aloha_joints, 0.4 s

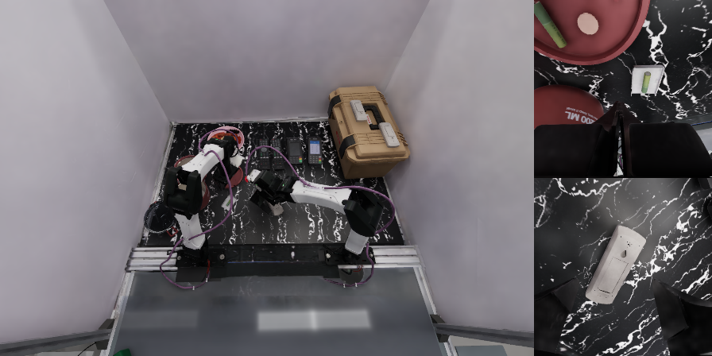R joints 59 99 70 -32 12 -1, 236 11 73, 43 27 -86, 79 -58 21, 92. L joints -17 108 83 -68 -1 15, 291 228 71, -4 2 -100, -52 -85 0, 0. Camera -179 32 952, 50 0 -86, -1 -100 0
[-0.298, 1.884, 1.446, -1.183, -0.016, 0.262, 0.00, 1.027, 1.736, 1.222, -0.559, 0.217, -0.011, 0.99]

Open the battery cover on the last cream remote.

[-0.298, 1.884, 1.446, -1.183, -0.016, 0.262, 0.00, 0.998, 1.810, 1.355, -0.745, 0.055, -0.380, 1.00]
